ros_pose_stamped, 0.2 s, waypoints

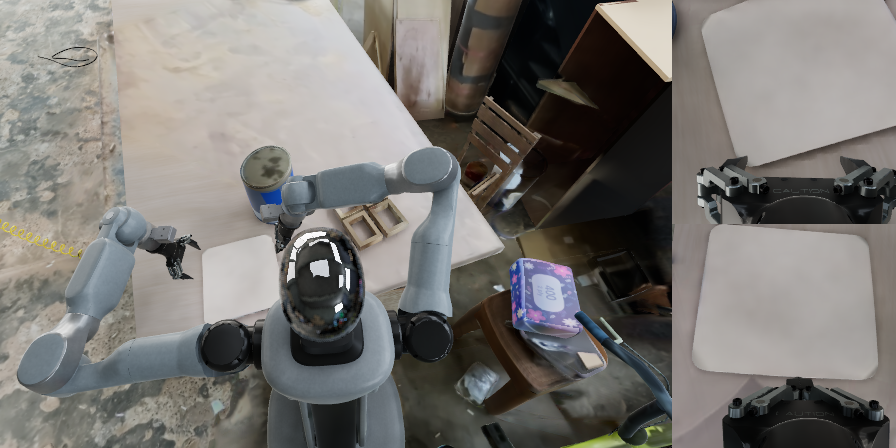R 353 151 884, -7 33 -94, 97 24 1, 0. L 342 417 854, 4 -32 -95, -99 13 -8, 101. Camera -190 -9 1937, 52 -3 -86, -7 -100 -1
right_pose: {position: {x: 0.3534, y: 0.1506, z: 0.8842}, orientation: {x: -0.607, y: -0.775, z: -0.111, w: 0.131}}
right_gripper: {position: 0.0000}
left_pose: {position: {x: 0.3419, y: 0.4169, z: 0.8538}, orientation: {x: 0.648, y: -0.745, z: 0.133, w: 0.091}}
left_gripper: {position: 0.1010}

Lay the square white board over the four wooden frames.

right_pose: {position: {x: 0.3486, y: 0.1502, z: 0.8738}, orientation: {x: -0.619, y: -0.767, z: -0.103, w: 0.130}}
left_pose: {position: {x: 0.3418, y: 0.4171, z: 0.8537}, orientation: {x: 0.649, y: -0.744, z: 0.133, w: 0.091}}
